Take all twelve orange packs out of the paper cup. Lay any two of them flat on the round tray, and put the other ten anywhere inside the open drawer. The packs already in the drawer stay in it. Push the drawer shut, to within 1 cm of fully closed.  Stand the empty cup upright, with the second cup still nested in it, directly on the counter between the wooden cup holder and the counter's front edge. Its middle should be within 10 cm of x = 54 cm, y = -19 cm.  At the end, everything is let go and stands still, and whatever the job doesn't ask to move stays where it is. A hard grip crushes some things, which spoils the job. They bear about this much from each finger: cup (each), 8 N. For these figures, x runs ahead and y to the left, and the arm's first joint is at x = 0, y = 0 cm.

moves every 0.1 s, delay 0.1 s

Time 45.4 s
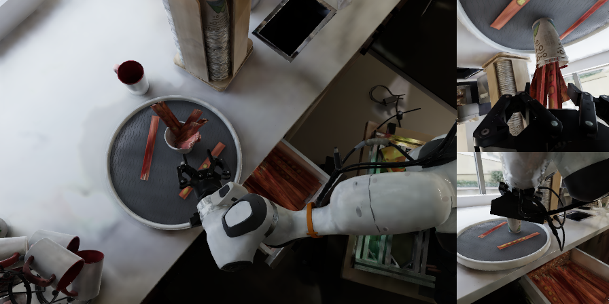C576 R476732309469545584405479477063e604650269

R485515519498498501500
R485514518498498501500
R486514518498498501500
R488511512498498501500
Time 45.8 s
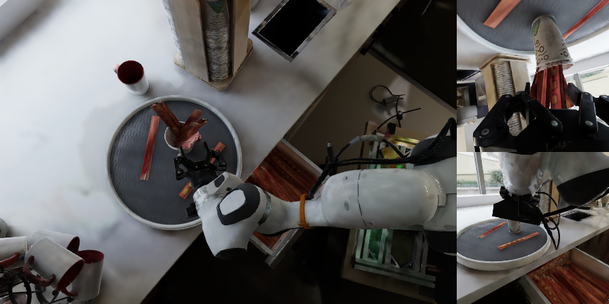C576 R474735315469545584405479477063e601652270

R491508507498498501500
R493505502498498501460
R494504500498498501460
R494504499498498501460
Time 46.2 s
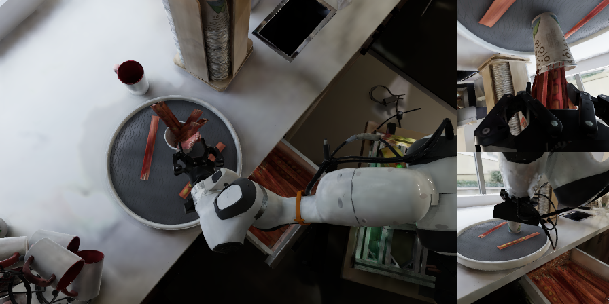C576 R473736317469545584405479477050e600653270

R495504500498498501460
R496504500498498501460
R498503501499499501469
R499502500499499500479
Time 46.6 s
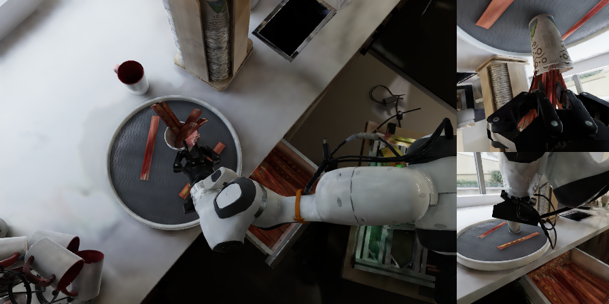C576 R471736317468545583406477476019e599653270

R501503500499500500484
R502503500499500499485
R502503499499500499485
R502503499
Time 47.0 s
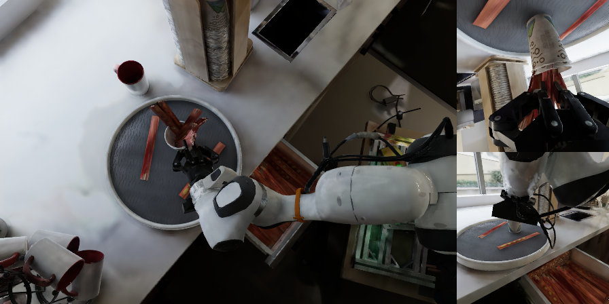C576 R471736317467545583406477475015e599653270

R502503499
R502503499
R502503499
R505490498
R508476496
R513453493
R518432491
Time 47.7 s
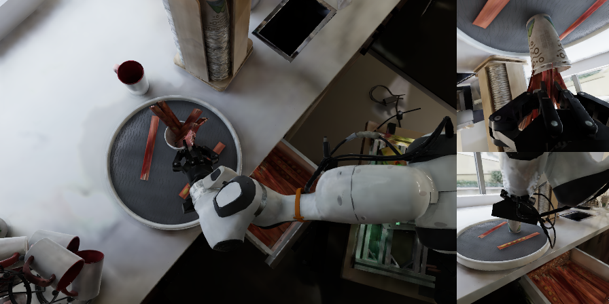C576 R471735317467546582406477475015e600652271

R522416492
R521433494
R522433494
R519432496
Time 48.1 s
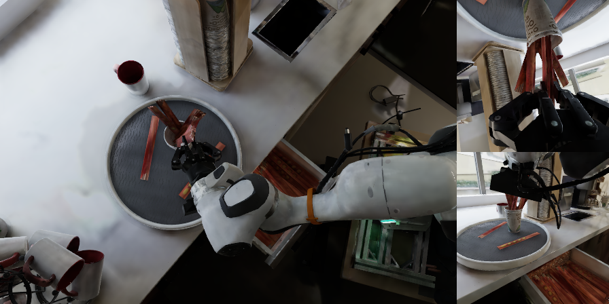C576 R473714315465546582407475474014e610647274

R517425496
R513418497
R511416498
R509428499
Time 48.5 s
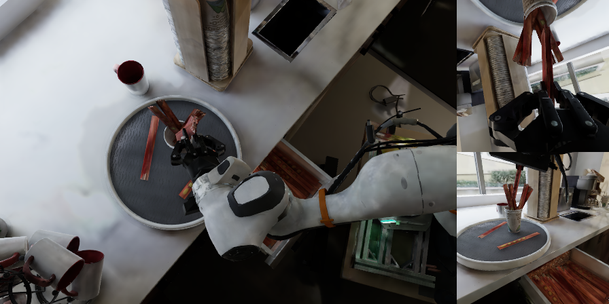C576 R475697314465546582407476474014e615644276

R508441499
R507463499500503498490
R507479499500503498490
R507489499500503498490
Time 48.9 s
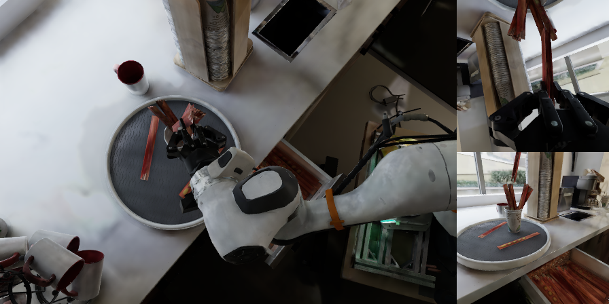C576 R476681314465546582407475473014e618643277

R507492499500503498490
R507492499500503498490
R507492499500503498490
R505493499
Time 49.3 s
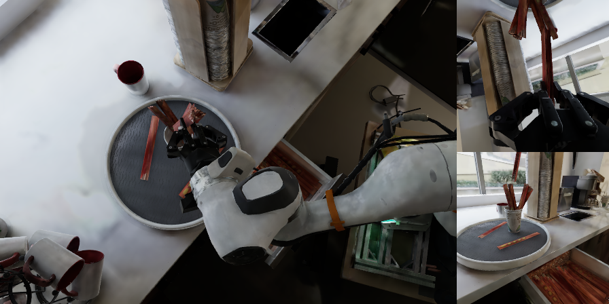C576 R477680314466546582406476474014e618643277

R503494500
R501497501
R500499502
hold
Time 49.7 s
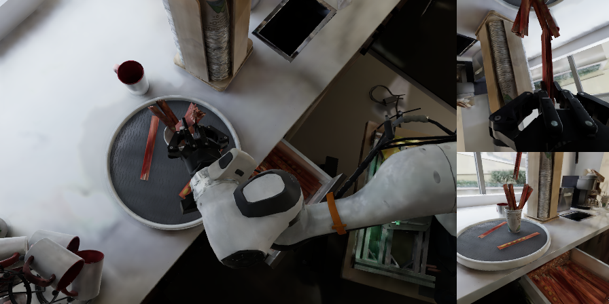C576 R478679314467546583406477476014e618643277

hold
hold
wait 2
R500500494501496497490
R502498488501492494490
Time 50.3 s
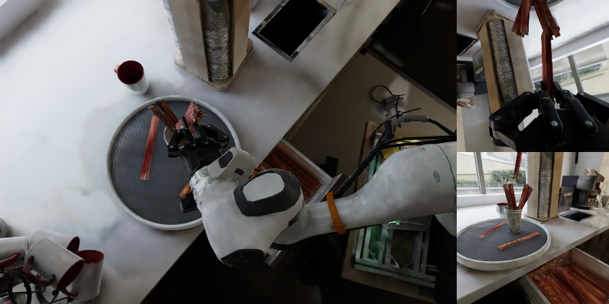C576 R478679314468546583406478476014e618643277

R504497480502487489490
R507495474501483485490
R510494470501480483490
R513494469501478483490
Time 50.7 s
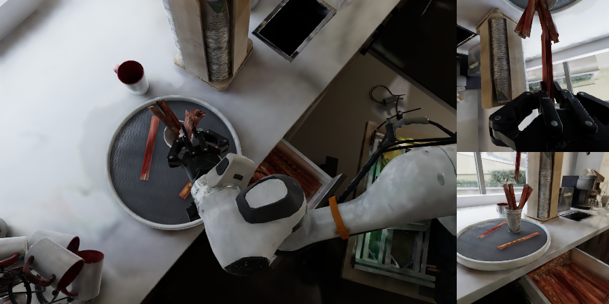C576 R478678308465548580407490465014e620643277

R514497469501478482490
R516501470501477482490
R517506472501477482490
R517509473501478481490
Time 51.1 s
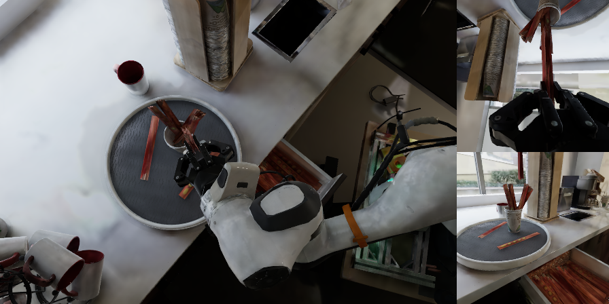C576 R481676298459555573417511445014e625642278

R519513475501478481490
R519515475501478481490
R520519477501478481490
R521522478501479481490
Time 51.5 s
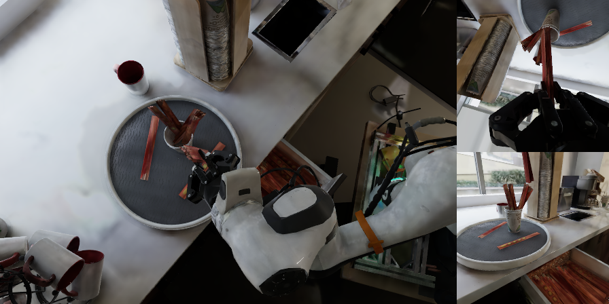C576 R485680291459563566434529431014e628641280

R522526480501479481490
R523528481501480481490
R525532483501480481490
R526535484501480481490
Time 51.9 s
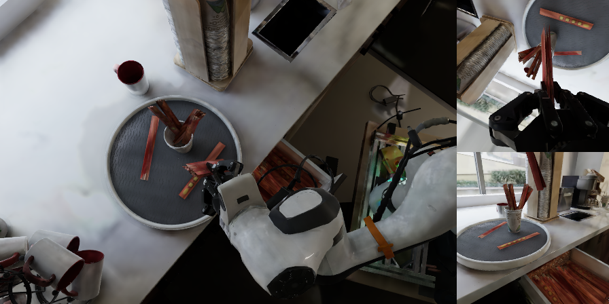C576 R490688286462571559456542421014e631640281

R528539487501481481490
R528542489501482481490
R523531492500486487490
R522532494500487487490
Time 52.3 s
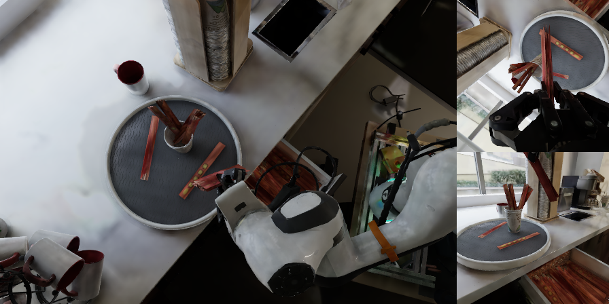C576 R496699283467577555476550417014e632640281

R523534495500487487490
R522532496500488488490
R523536497500489488490
R523539497500488488490
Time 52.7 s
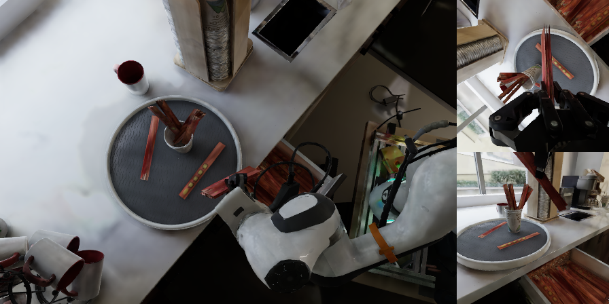C576 R502710281475581553496554416014e632640281

R523539498500489488490
R522542499500489488490
R522544500500489488490
R521546500500489488490
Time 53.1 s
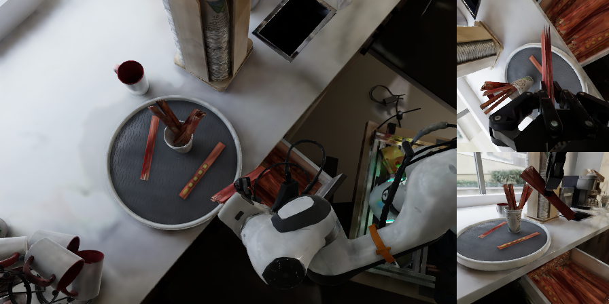C576 R508721281482583552513554417014e632640281

R515536500500492491490
R515536501500493492490
R515538502500492491490
R517544502500492490490
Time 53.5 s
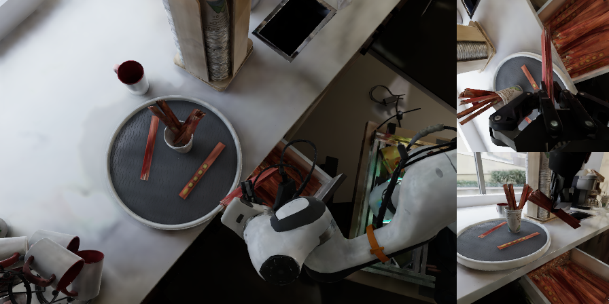C576 R513731281487584552524554419014e631640281

R514537502500493492490
R514538503500494492490
R515540503500493491490
R517545504500493490490
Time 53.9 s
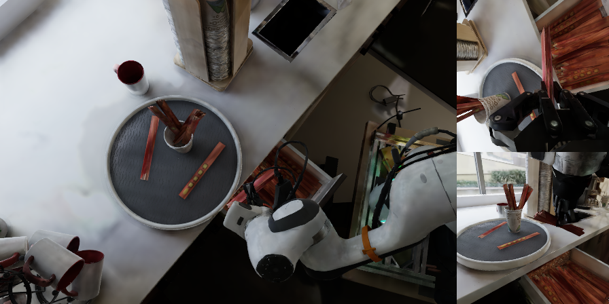C576 R518742282494585553536552422014e628641279

R514537504500494493490
R514539504500494493490
R515540504500494492490
R518545505500493490490
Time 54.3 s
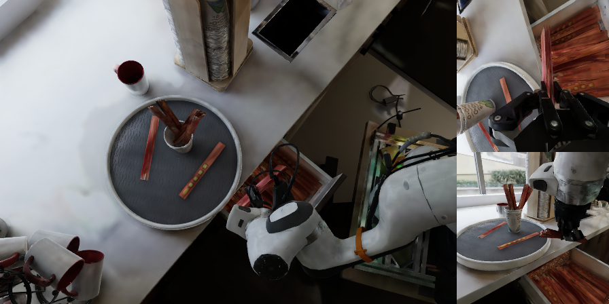C576 R523754283500584555547548426014e623642277

R515538504499494492490
R515539504499494492490
R516541504499494491490
R518545504500493490490
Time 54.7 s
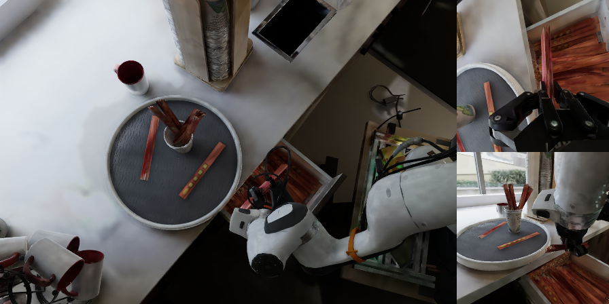C576 R527764284505583556555544429014e619643274

R515538503500495492490
R514540503500495493490
R513542502499495493490
R515547502499494492490
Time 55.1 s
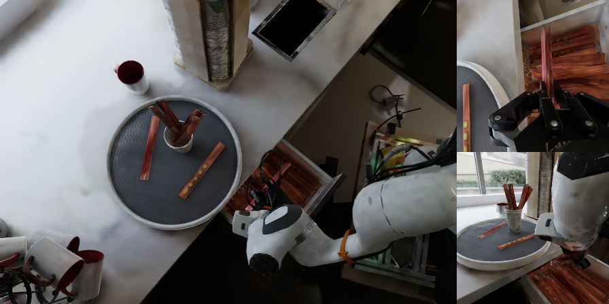C576 R532777285511581558565539434014e612646270

R512537501499496494490
R509537500499497497490
R505535499
R503534499
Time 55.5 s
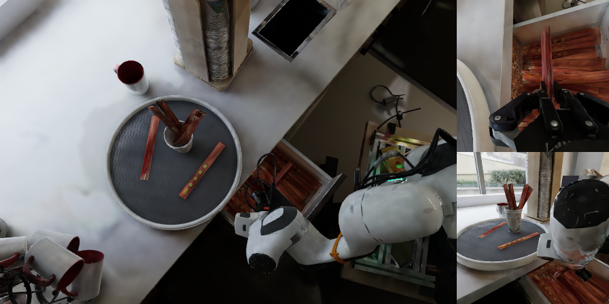C576 R534786286514579559569535437014e607649267

R502531500498500501490
R502525500
R501521499
R499517498
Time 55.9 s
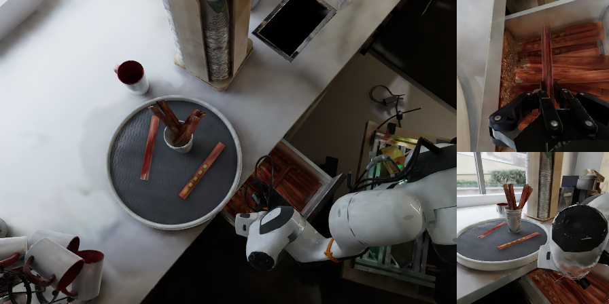C576 R535794286515580559571533437014e602652265

R498515498499501503490
R498514498499501503490
R498514498499501503490
R499514498499501503490
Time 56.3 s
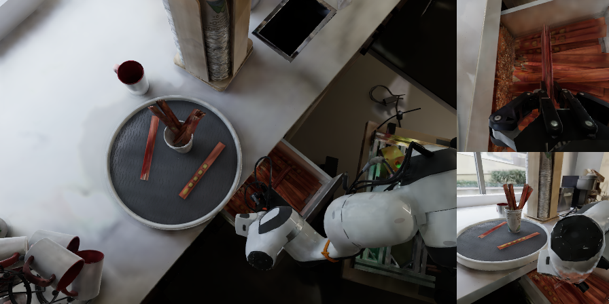C576 R535798286515580558571532437014e600654264

R499514498499501503490
R499511499499501503490
R499508499500501504490
R499505499500502504490
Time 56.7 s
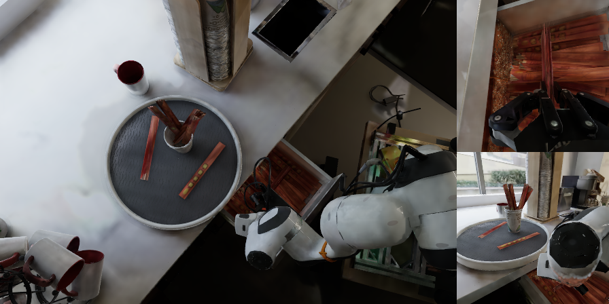C576 R535801286515580558571532438014e598655263

R499504498499501504490
R498503498499501504490
R499503498499501503490
R500502500
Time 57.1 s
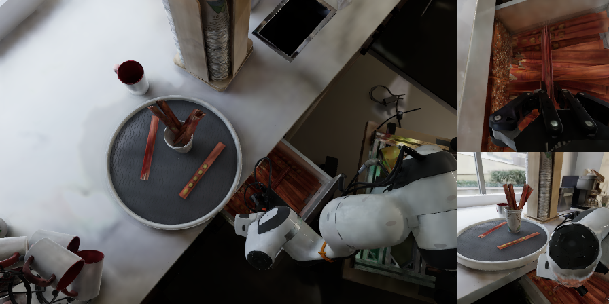C576 R535801285515580558570533437014e597656263

hold
hold
R502501500
R502500500
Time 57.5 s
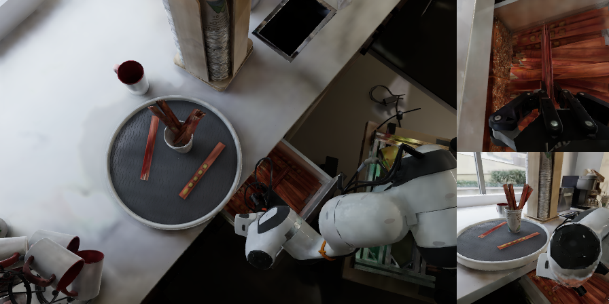C576 R535802286514580558569534436014e597656264

R502500500
hold
hold
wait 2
R500498500500500501524
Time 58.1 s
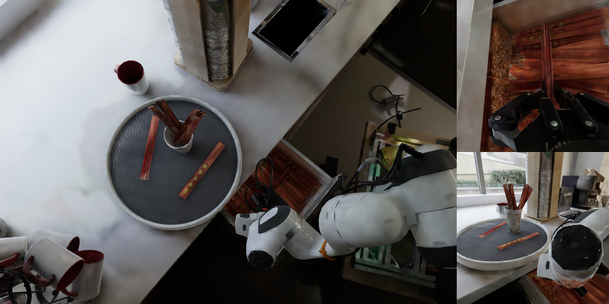C576 R535802286514580558569533436014e597656264

R500499500500500500524
R500498500500500500523
R501498500500500500514
R501498500500500500505
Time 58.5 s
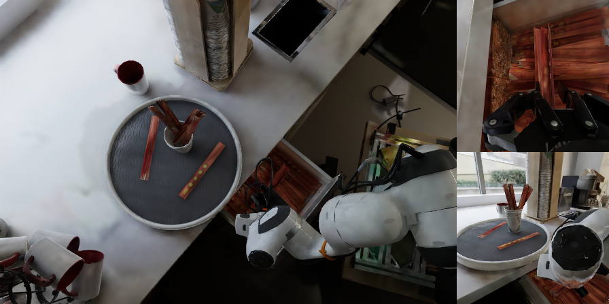C576 R535802286514581558569534436035e597656264

hold
hold
hold
hold
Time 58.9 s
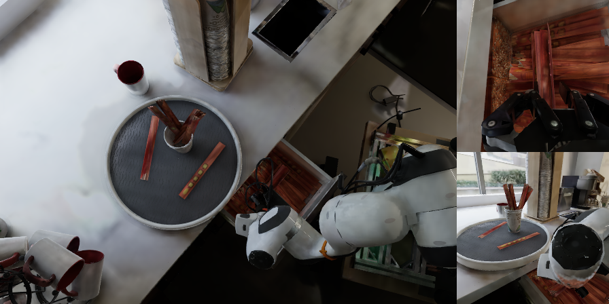C576 R535802285514581558569534436038e597655264

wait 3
R499486499
R499471497
R499448495
R501430492
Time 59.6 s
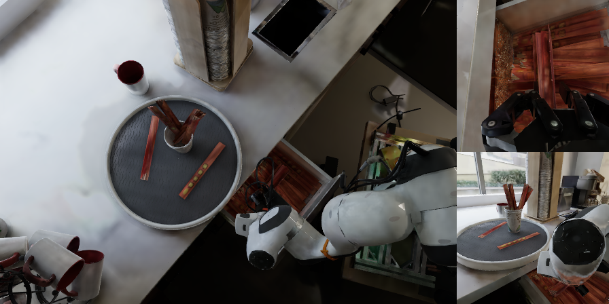C576 R534797285513580558569535436038e601653266

R499423493499503503500
R497423494498507508500
R496440498496512512500
R495458502495515516500
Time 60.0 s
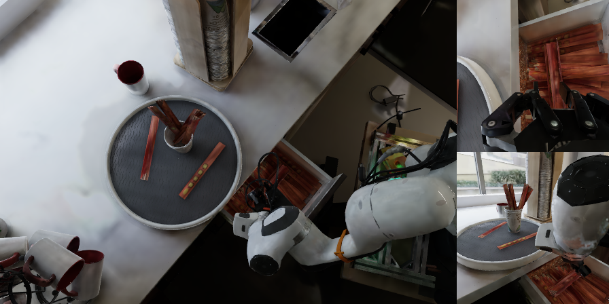C576 R531777285509581558564540435038e612646271

R494472506495518518508
R492479509496519519508
R488481509496518520506
R484480509496517521500
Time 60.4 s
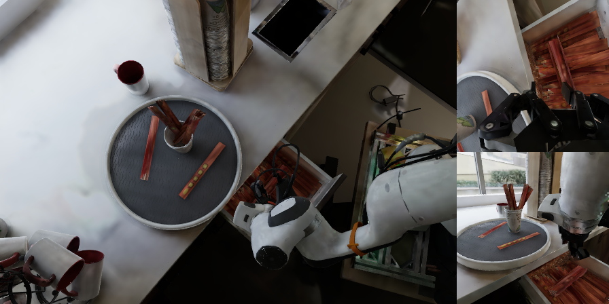C576 R528766287503584554544547424046e621643276

R483479509497517522500
R482478510497517522500
R483478510497517522508
R482479510496517522508
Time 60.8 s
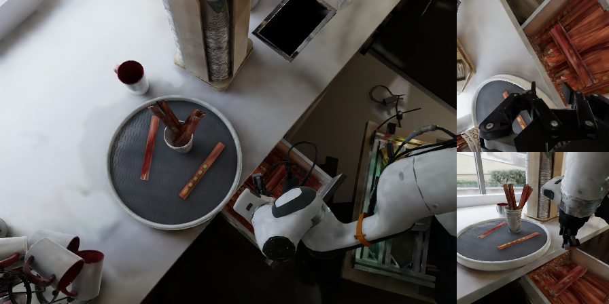C576 R523759290494585552518552417046e626641280

R482479510496517522506
R482479510496517522500
R482478510496517522500
R482478510497517522500
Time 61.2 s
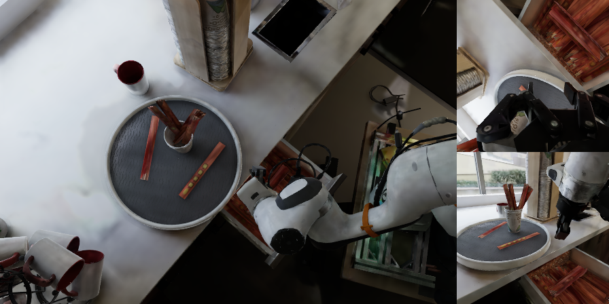C576 R517751293482584552488550414053e631640282

R482478510497517522508
R482479510497517522508
R482479510497517521507
R481479510497516521500
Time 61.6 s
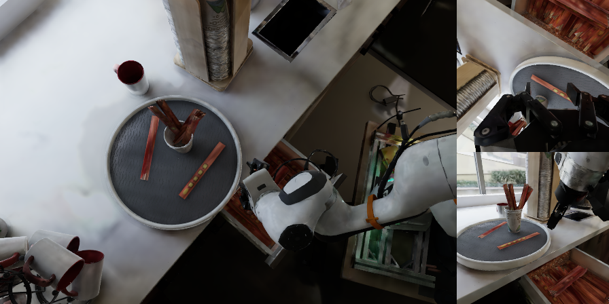C576 R512745296474580553465544417061e634640284

R480478509497516521500
R479477509497517522500
R478476509497517522508
R476475510497517522508
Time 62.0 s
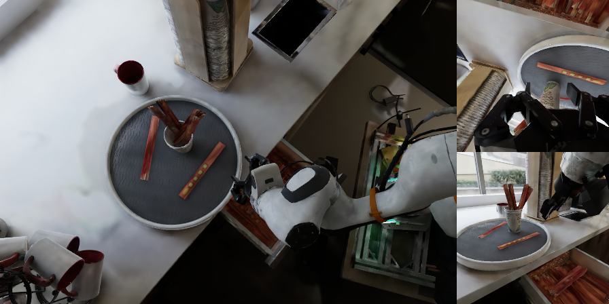C576 R508738299466575556442531424063e636640284

R475475510497517522506
R475475510497517522500
R475476510498517521500
R475476510498517521500
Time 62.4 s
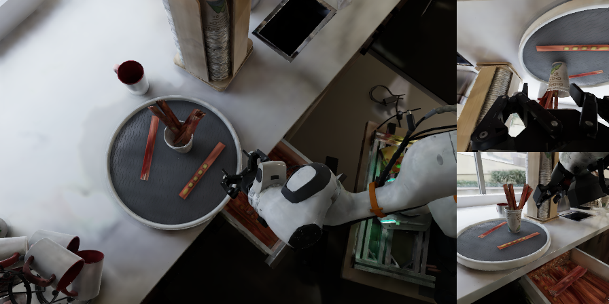C576 R503731302460569560425512435070e637640284

R475476511498517521508
R475477512499518521508
R474478513499519520513
R474479513499519520506
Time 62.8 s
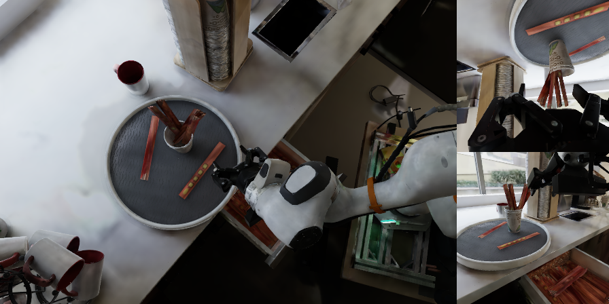C576 R498722306455560565414489451080e636640284

R473479512499519520505
R472480512499518519500
R475484510500516516500
R477487508500513513500
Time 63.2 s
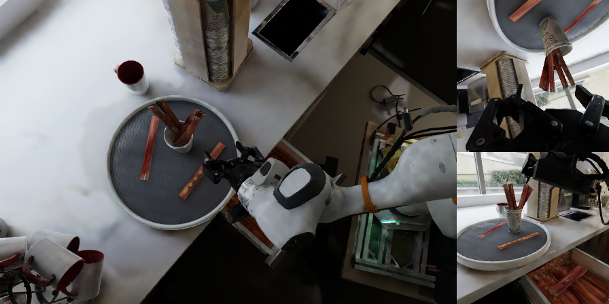C576 R493715309455553572411469467085e634640283

R482493505501509508500
R486498503501506504500
R489501502502503501500
R490502502502502500500
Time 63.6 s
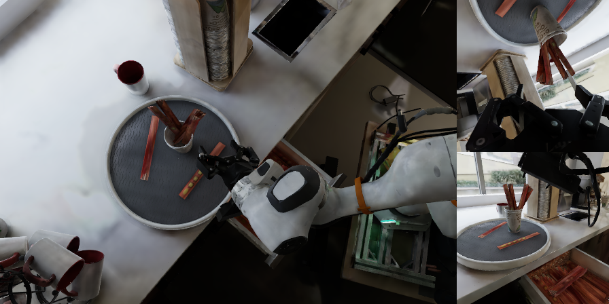C576 R491713310455551574412462472085e631640282

R491502501
R491502501
R492502501
R493502500
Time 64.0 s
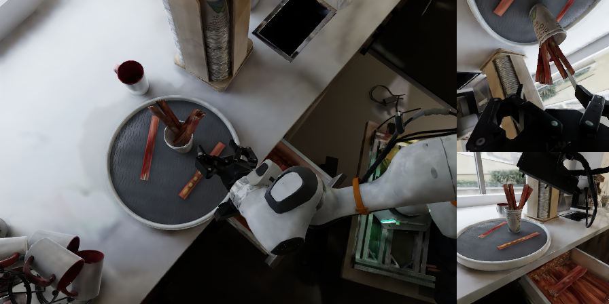C576 R490713310456550575412462473085e630640281

R496501500
hold
hold
R502499500
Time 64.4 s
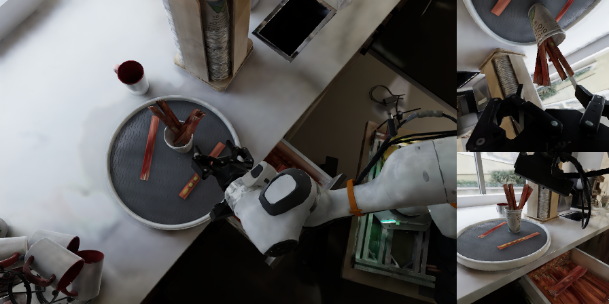C576 R488714310457549575411463473085e627641281

R503499500
R503500500
R503500500
R503500500
R503500500
R503500500
R503500500
R497508506
R492517513
R485527521499500499500
R477535525
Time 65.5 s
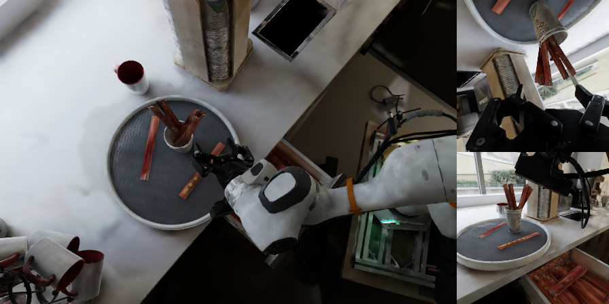C576 R488715312458549576411463474085e626641281

R474535524
R470533525499498499500
R468530525
R469524523
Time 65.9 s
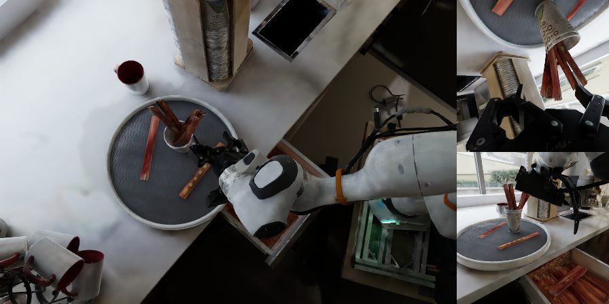C576 R485724320459551576410465475085e620643281

R471520522
R473517519
R475516518
R476515518
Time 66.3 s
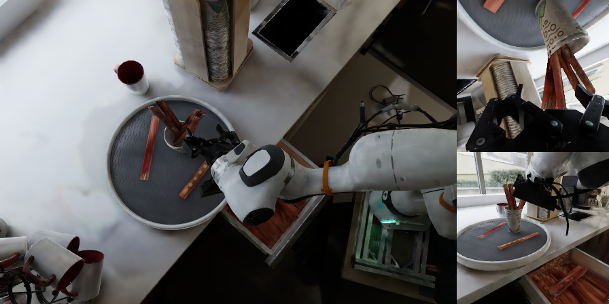C576 R480730327460552576410465475085e613645281

R476515518
R479512512
R482508507
R485505502500498502460
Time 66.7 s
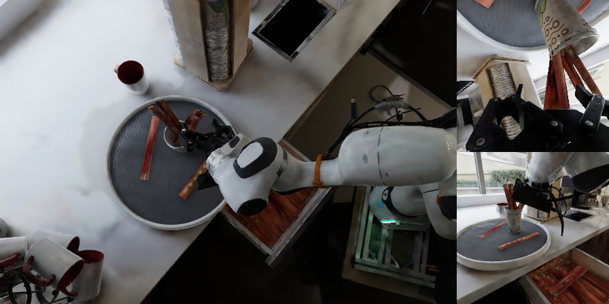C576 R478733332460552576409465475085e610647282

R487503500500498502460
R488503500500498501460
R489503500500498501460
R490504500500498501460
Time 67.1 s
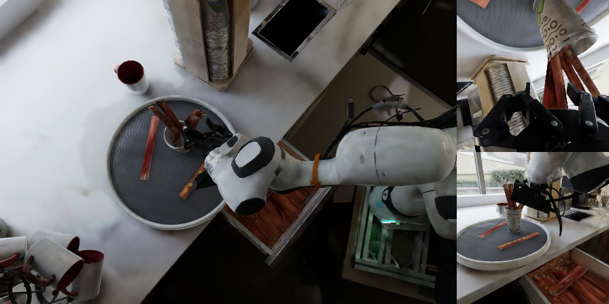C576 R476733332459551575410464475052e608647282

R493503501501499501460
R496502500501499500460
R499500499500500500468
R500499499500500500478
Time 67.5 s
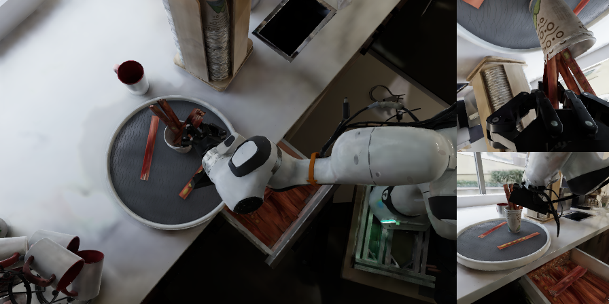C576 R473734332457550575411464474018e607648282

R503501499500500499482
R504502500500500499483
R504502500500500499483
R504502500
